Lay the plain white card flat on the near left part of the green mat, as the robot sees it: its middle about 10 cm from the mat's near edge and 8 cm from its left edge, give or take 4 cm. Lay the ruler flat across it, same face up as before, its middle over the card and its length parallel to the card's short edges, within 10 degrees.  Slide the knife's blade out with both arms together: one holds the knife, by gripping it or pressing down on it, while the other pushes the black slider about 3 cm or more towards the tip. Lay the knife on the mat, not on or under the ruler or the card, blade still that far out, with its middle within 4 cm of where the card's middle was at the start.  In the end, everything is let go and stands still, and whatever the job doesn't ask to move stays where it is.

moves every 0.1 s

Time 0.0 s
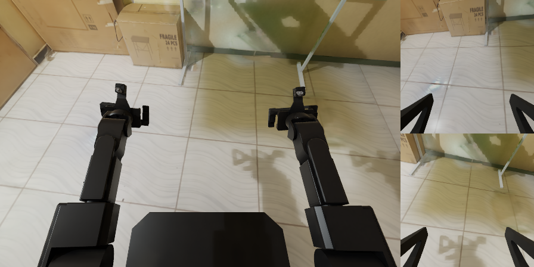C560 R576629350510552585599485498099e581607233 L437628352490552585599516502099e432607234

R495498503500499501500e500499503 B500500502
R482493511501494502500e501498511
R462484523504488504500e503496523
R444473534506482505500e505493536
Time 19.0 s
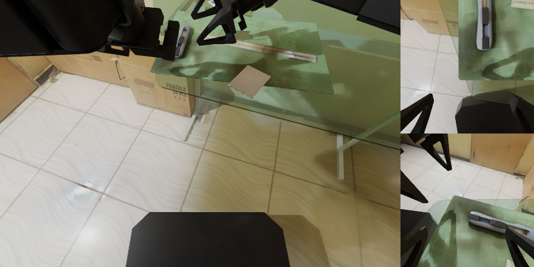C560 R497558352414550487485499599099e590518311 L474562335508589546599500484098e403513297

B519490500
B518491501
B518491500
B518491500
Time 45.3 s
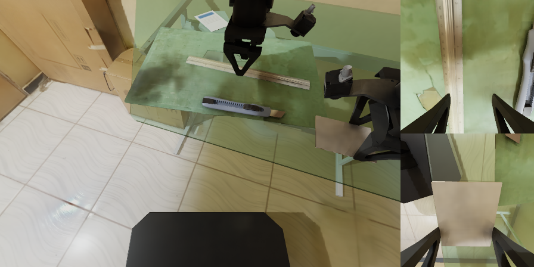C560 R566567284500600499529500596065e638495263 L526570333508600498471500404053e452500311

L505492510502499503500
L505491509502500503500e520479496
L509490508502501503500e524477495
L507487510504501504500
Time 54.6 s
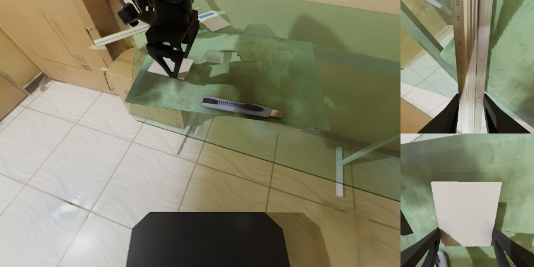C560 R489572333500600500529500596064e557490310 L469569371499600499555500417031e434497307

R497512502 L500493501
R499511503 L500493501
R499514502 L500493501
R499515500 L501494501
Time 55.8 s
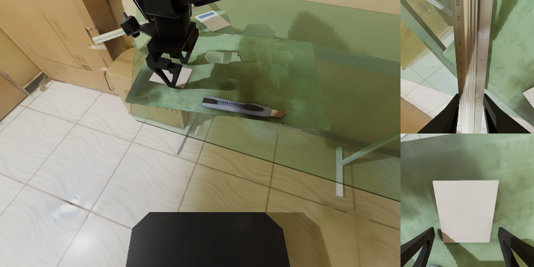C560 R488578334499600500529500596082e555494311 L469567372500600500555501417031e433496307

R500505500
R500502500
hold
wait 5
R503485499
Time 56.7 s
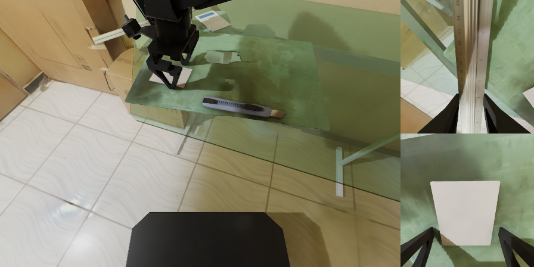C560 R488579334500600500529500596082e556494311 L469567372500600500555500417031e433496307

R505470499
R517467497500505500500
R529470496501510501500
R537481492500510501500
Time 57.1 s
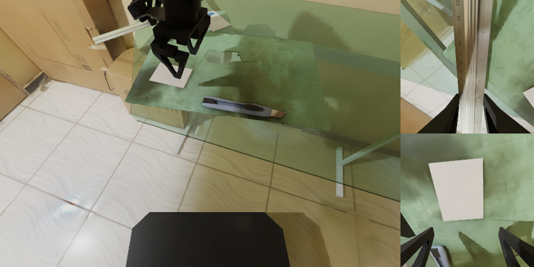C560 R495570333500600500539500592082e562488309 L469567372500600500555500417031e433496306

R537486487499509501500 L503501491500495500490
R535487486499509500500 L506501482500490500490
R537487487500509500500 L510501472499492500490
R539488488500510500500 L510499471500492501490
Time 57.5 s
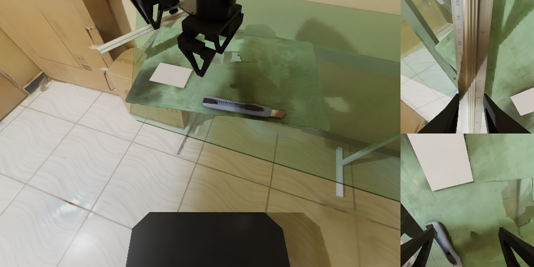C560 R509567330500600500552500585082e575484306 L471567367500600501568501427031e430493305

R539488487499510500500 L509501470500491501490
R539488488500510500500 L509502469499491500490
R538488488500510500500 L509502467499489500490
R538488487500510500500 L509502466499488501490
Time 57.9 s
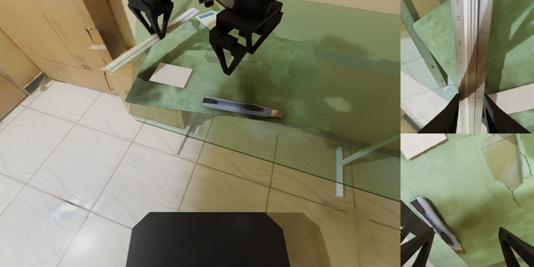C560 R524563327500600500565500576082e588481301 L475568356500600501581500441031e426490302

R529490489500507501500e533500486 L508501470499493501490
R525491489499506501500e530502487 L509501469500491501490e492499496
R523490491500507501500 L510502465500485500490e490503497
R516494492499504500500 L511502472499493498490
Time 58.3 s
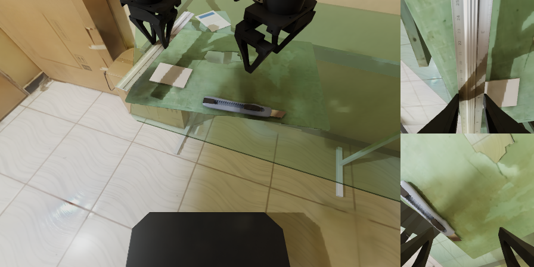C560 R533561326500600500573500569082e598481297 L478568346500600502591501458031e424489300

R506495493 L510506472498495500490
R501495496 L507509475499488500490
R501496496 L509508476499494500490
R501496497e505501498 L508513480498498500490e496520505
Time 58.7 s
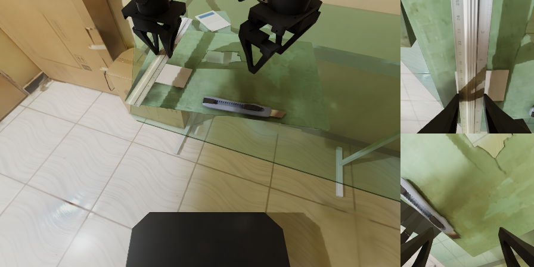C560 R534561325500600499573500568082e599481296 L481569340499600502595501470031e423490301

R501496497 L505517485498498500490e495524506
R499496498 L506520485498499499490
L500512490
L500508495
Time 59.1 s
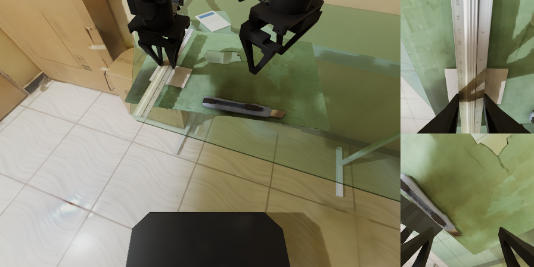C560 R534561324500600499572501569082e600481296 L482573336500600501596501472031e422495302

L500510497e496514502
L500513495e496517503
L500514494
L498512496
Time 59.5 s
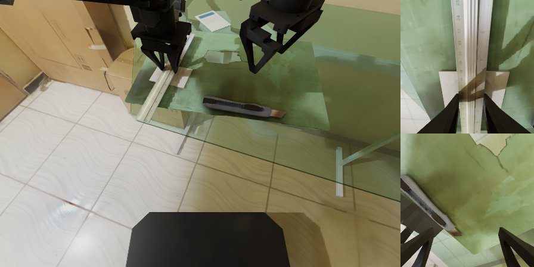C560 R534560324500600499573501569082e600481296 L483576336500600501596500472031e422499303

L498510499
L497510498
L497507498
L497505499
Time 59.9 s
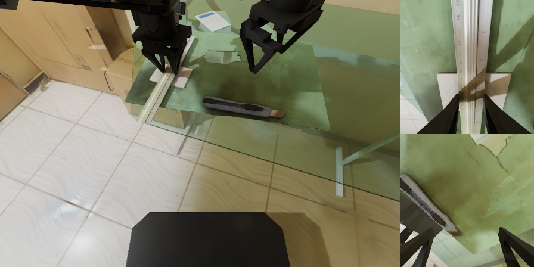C560 R534560324500600499573500569082e600481296 L483577335500600500596500472031e422500303

L497505499
L497505499
L498504498
L499502498
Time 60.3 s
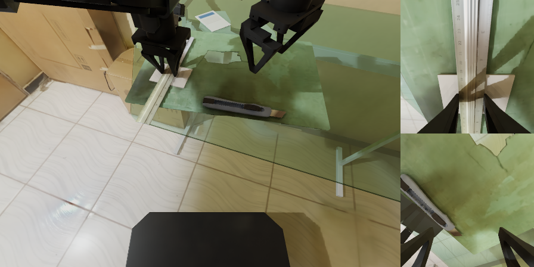C560 R534560324500600499573500569082e600481296 L483578335500600501596500472031e422501303

hold
hold
hold
hold
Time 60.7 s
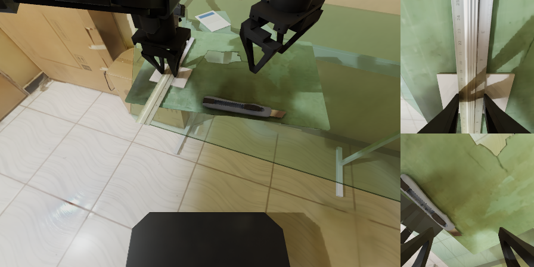C560 R534560324500600499573500569082e600481296 L483578335500600501596500472031e422501303

L500500500500500500518
L500500500500500500518
L500500500500500500514
hold
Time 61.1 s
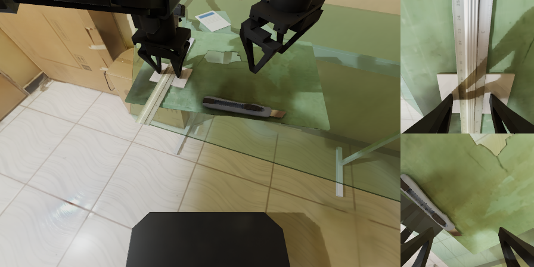C560 R534560324500600499573500569082e600481296 L483578335500600501596500472047e422501303

hold
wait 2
L499488500
L499476499
L493463496
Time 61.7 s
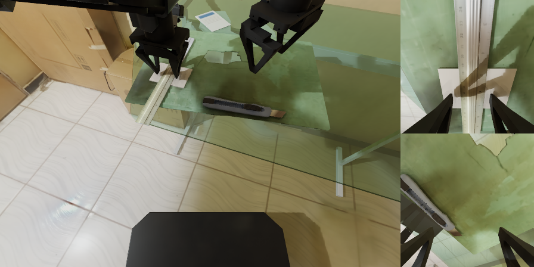C560 R534560324500600499573500569082e600481296 L482577334499600498596501472047e421501303

L489451495
L484455490
L482464487
L485473486
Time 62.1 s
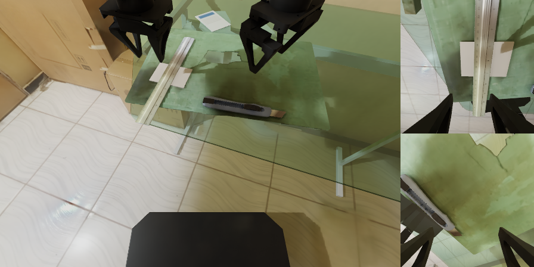C560 R534560324500600499573500569082e600481296 L475562330499600500596501472047e414491296

L488476488
L495484493
L500489498
L502493500
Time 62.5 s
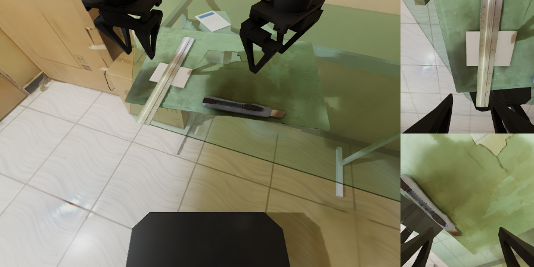C560 R534560324500600499573500569082e600481296 L472559327499600500596501472047e410488292

L502493500
L502493500
L502492500
L502493501
L502496500
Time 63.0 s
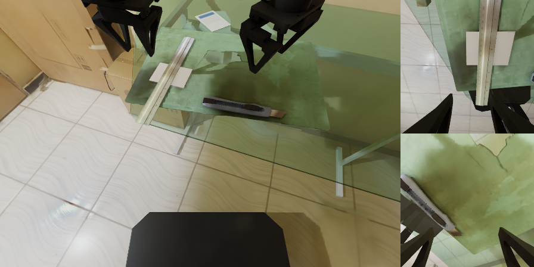C560 R534560324500600500573500569082e600481296 L472558327500600501596501472047e410488292

hold
hold
hold
hold
